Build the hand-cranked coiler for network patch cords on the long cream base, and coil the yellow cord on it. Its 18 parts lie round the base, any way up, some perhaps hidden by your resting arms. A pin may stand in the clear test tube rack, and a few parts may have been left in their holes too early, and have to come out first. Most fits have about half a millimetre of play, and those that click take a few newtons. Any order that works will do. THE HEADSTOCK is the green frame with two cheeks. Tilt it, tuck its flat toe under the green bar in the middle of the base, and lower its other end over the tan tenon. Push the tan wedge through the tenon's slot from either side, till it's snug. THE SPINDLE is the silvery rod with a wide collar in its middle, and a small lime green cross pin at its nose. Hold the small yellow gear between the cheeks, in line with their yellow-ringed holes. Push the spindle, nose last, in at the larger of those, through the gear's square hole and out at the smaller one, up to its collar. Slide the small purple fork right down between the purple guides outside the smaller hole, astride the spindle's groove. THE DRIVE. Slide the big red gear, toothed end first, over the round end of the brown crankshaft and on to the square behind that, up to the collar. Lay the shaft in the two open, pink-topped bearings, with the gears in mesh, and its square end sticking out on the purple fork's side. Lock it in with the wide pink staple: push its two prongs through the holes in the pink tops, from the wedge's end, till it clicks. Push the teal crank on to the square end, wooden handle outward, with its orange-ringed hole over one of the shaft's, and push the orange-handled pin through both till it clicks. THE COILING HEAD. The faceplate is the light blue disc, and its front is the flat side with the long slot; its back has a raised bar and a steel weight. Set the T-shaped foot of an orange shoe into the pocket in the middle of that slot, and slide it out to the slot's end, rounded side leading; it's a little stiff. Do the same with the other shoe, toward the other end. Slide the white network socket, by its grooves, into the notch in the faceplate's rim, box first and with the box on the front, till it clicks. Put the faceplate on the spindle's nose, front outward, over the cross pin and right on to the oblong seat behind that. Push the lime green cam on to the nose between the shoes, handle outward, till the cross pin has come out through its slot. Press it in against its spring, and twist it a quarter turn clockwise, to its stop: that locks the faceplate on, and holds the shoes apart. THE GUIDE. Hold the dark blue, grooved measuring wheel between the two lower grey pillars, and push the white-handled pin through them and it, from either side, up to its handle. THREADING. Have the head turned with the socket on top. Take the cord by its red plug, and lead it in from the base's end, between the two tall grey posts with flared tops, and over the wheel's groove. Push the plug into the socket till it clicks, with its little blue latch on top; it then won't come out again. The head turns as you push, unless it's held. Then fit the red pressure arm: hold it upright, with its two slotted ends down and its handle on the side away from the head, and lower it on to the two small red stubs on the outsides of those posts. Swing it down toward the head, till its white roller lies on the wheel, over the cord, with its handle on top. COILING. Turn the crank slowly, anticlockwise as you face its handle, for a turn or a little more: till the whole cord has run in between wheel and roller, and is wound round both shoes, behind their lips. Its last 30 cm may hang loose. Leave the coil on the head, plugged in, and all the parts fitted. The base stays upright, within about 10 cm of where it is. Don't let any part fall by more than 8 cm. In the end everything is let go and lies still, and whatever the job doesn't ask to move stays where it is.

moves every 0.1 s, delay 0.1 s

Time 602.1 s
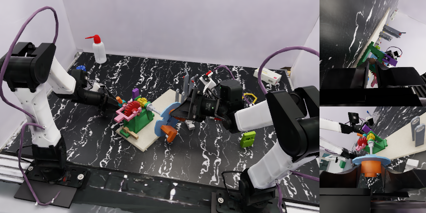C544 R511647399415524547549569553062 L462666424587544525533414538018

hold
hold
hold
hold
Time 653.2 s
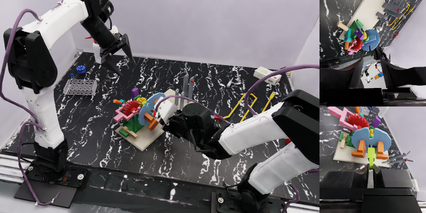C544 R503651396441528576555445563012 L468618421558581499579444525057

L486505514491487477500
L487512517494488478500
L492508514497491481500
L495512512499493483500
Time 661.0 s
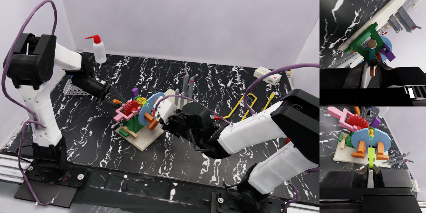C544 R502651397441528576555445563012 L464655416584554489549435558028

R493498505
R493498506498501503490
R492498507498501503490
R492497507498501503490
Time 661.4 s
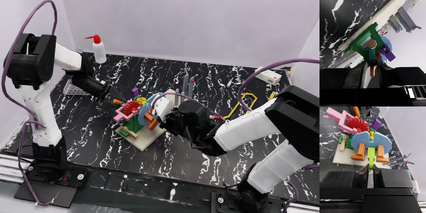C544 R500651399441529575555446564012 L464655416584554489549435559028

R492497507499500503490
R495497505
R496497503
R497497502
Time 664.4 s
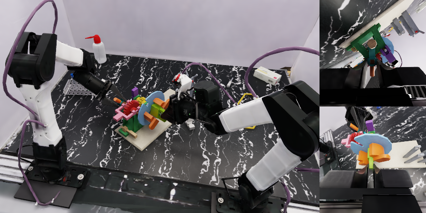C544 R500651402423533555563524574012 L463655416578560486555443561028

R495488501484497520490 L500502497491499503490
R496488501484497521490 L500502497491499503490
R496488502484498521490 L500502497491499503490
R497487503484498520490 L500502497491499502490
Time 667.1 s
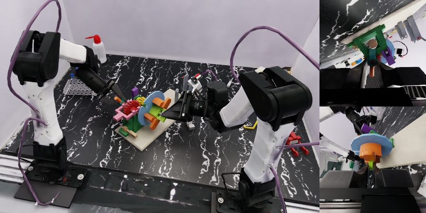C544 R500649404410516539535581546032 L463655416574564478559457568028

R502508497498499498500
R502512495496499497500 L500500501503501499490
R502512495496499497500 L500500501503501499490
R502512495496499497500 L500500501503501499490
R502511495496499497500 L500500501503501499490
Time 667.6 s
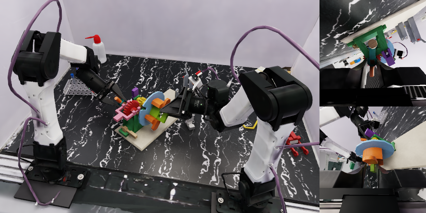C544 R500648404410516540535581547033 L463655416573564478558457569028

R502510495497499497500 L500500501503501499490
R501508495497499498500 L500500501503501499490
R500505496
R500503497
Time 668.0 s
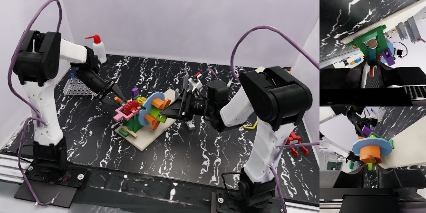C544 R501650404410518539536581545033 L463655416574564478559457568028

R500501498
R500501498
hold
hold
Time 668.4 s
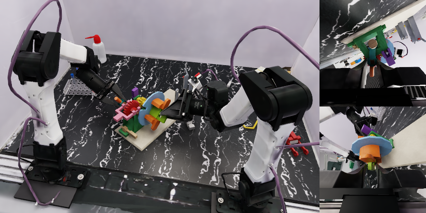C544 R501651403410519539536582545033 L463655416574564478559456568028

hold
L500500500500500500531
L500500500500500500531
L500500500500500500529
L499500498
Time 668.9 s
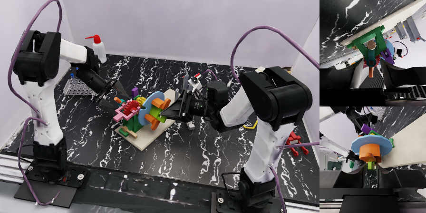C544 R501651403410519538536582545033 L464656417574564479559454566058

L499500497
L499500497
L499499497
L499499498
L499499498
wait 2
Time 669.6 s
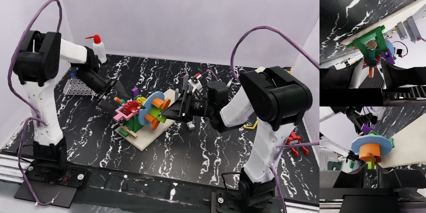C544 R501651403410519538536582545033 L463656416574564479559455567058

hold
hold
hold
hold
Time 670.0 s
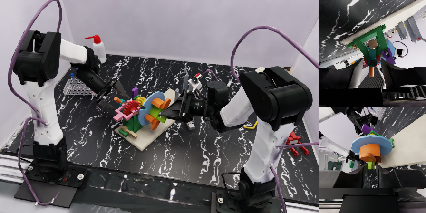C544 R501651403410519538536582545033 L463656416574564478559455567058

R511501490496499499500 L490490499497500501500
R523502481493497497500 L480479496494500503500
R536498480492501494500 L474470504495497508500
R541493484494503490500 L471465514498494512500
R528497487495502491500 L479474512500496512500
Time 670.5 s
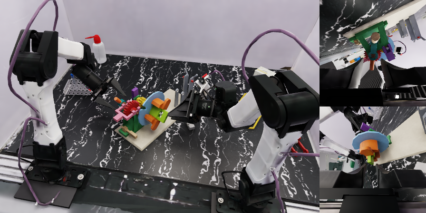C544 R509649401411522540539582542033 L459651416573564476559460570058

R528501491493504488500 L484474511501494515500
R530503496491506485500 L487476512500491518500
R530499500493507485500 L489477514501490518500
R536489506496510483500 L489473516503488519500
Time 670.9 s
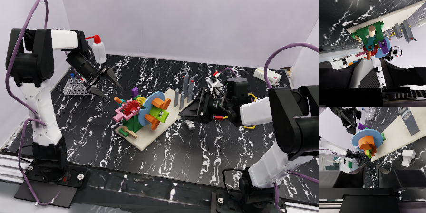C544 R520646400417532546551578536033 L455642420565574482560466573058

R538490504495511481500 L488471515503486519500
R537494502493510482500 L488473513503486518500
R539491503493511481500 L488471511504484517500
R540491502493511481500 L487470508505483517500
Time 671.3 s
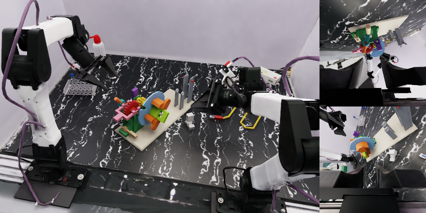C544 R530641403428544555565570529033 L452634424555583491556471578058

R536491501494510483500 L488473507505484515500
R538488502496510482500 L490470508508485517500
R539486503496511482500 L492470508510486518500
R537485504497510482500 L493473508510488518500
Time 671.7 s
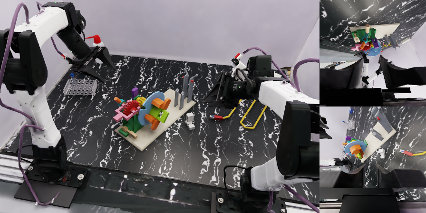C544 R540638405440553560576562521033 L450626425546589501550473582058

R540482505497511482500 L499476507511493518500
R541483504497511481500 L504480506512497519500
R539485503496511483500 L507484507511500518500
R540484505496511482500 L513490507511504517500
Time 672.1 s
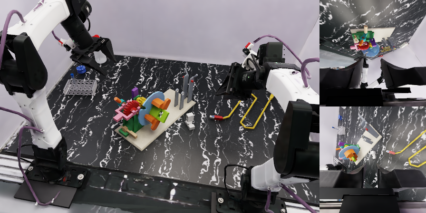C544 R551631409456561566586549512033 L453618425533594510553472580058

R541485505495512482500 L516496508510506516500
R538487505495511484500 L516502510508507514500
R538485506496510484500 L522508510507510514500
R537484507497510485500 L525509511508513514500
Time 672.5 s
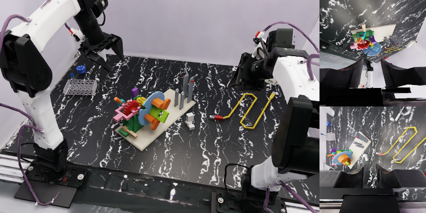C544 R562625412475566571594535501033 L461616422523596514566474571058

R526487506498507489500 L530510508510516515500
R514490504499503494500 L534512505511519515500
R506496500498501497500 L534512501511520515500
R503498499498500498500 L533512501512520515500
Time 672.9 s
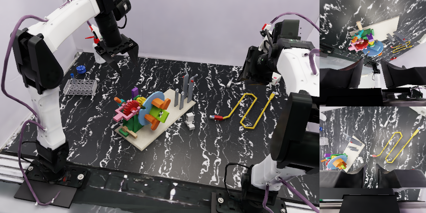C544 R568622414482567572596528497033 L472619420515598515582479554058

R503497499 L533511500513520515500
R503497500 L533512498514520514500
R503497500 L533511496515520514500
R503497500 L533511495515520513500
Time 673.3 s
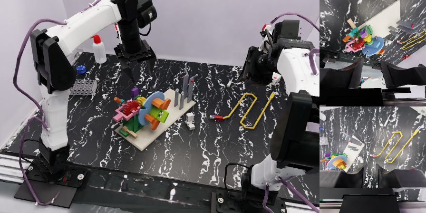C544 R568622414483567572596528497033 L484623414508598518594486531058

R503497500 L535510495516519512500
R502499499 L535510494517519511500
L524507500514513509500
L525506500516511507500
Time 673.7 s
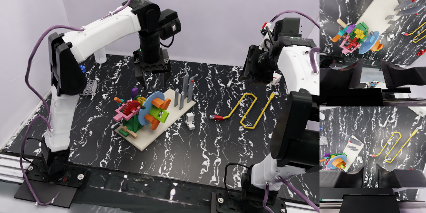C544 R568621414483568572596527497033 L494626407505597524599493510058

L529505499517511505500
L527505501517509504500
L537509500518509502500
L542512504519506500500
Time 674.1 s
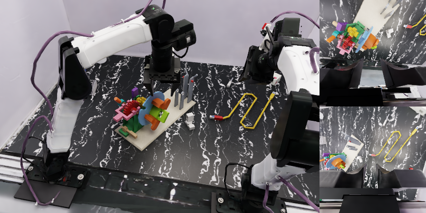C544 R569621414484568571596527496033 L500628401503595531600499495058

L547515506520505499500
L538511510518502498500
L540513514518497495500
L540515519518493492500
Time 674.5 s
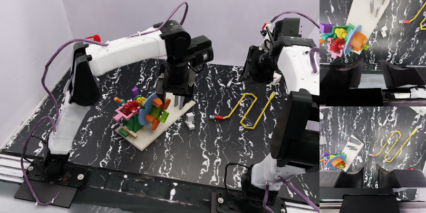C544 R569621414484568571596527496033 L510634397504591541599503485058

L546520522519490490500
L539517521516490491500
L538521523516488490500
L537522527516484488500
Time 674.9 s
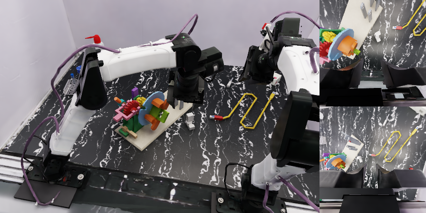C544 R569621414484568571596527496033 L519641399505587548599500490058

L536521530516483487500
L535529533516481486500
L534533535516480485500
L530527533515481486500
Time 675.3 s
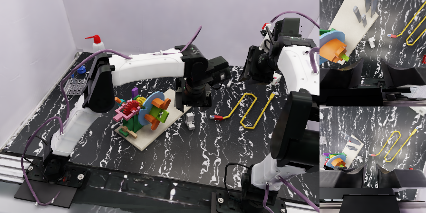C544 R569621414484568571596527496033 L526647403506583555600492501058

L525528531515483487500
L519527529514485488500
L514524526513487489500
L507518523511490492500
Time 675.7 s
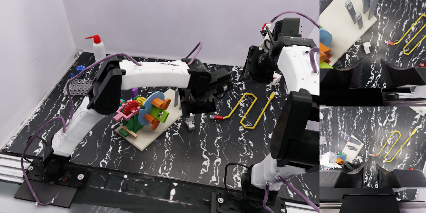C544 R569621414484568571596527496033 L530657407505579561598485511058

L502511521510492494500
L497507519508493497500
L495502519508494497500
L496496519508494496500
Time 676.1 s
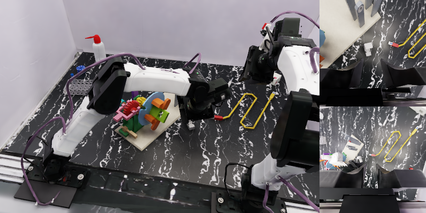C544 R569621414484568571596527496033 L529664408503579561598485514058

L495496518508495497500
L496491518508495496500
L497488518509495495500
L498485518509495495500
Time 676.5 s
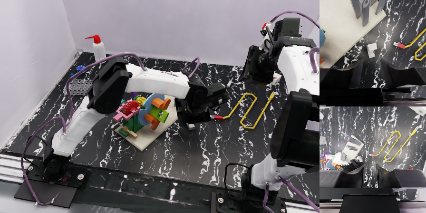C544 R569621414484568571596527496033 L527668408501579561598488515058

L500483518509495495500
L503481518509496494500
L503481518509496494500
L503481518509496494500
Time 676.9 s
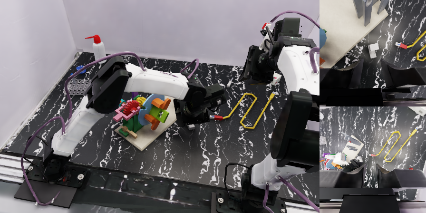C544 R569621414484568571596527496033 L526669408501579561598488515058

L502481518509495495500
L502483516508496496500
L501488512506497497500
L502494507504498498500
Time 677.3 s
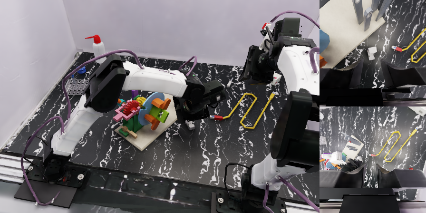C544 R569621414484568571596527496033 L526665411502576565597484517058

L502497503
hold
hold
hold
